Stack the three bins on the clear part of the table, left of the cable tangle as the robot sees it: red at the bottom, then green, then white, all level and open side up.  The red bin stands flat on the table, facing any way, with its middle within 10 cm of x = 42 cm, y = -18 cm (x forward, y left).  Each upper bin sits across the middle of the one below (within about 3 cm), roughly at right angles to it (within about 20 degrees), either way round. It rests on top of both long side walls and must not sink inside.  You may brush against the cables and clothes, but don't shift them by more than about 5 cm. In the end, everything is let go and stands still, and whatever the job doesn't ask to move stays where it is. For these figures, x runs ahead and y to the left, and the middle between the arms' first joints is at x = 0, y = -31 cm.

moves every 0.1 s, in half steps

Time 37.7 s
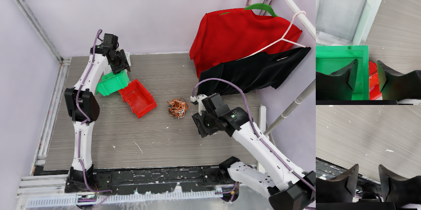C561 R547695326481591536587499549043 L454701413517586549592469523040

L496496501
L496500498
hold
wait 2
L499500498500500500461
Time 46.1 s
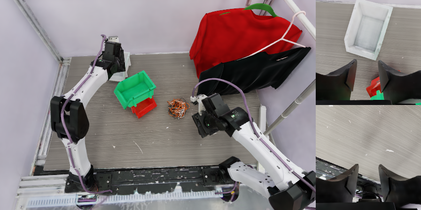C561 R547695326481591536587499549044 L444687410486563577599506514045

L406508582521556488500
L421514572522552490500
L440526564519550492500
L470528549514542493500
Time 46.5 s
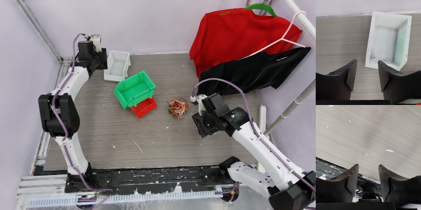C561 R547695326481591536587499549044 L422692420502558581600501497045

L494518538513536494500
L513498527513528494500
L522484522513522494500
L521484517511516495500
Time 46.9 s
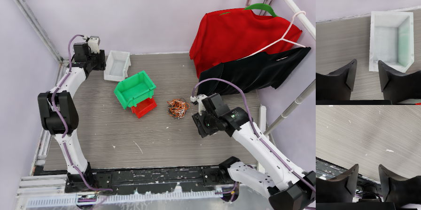C561 R547695326481591536587499549044 L421694422510557581599500487045

L514488514508512494500
L512488514507510496500
L512490514507508496500
L509490513507506496500
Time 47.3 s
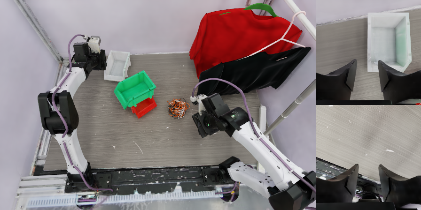C561 R547695326481591536587499549044 L422694423514556582599499484045

L505490511505504497500
L501488509
L499488506
L499488506
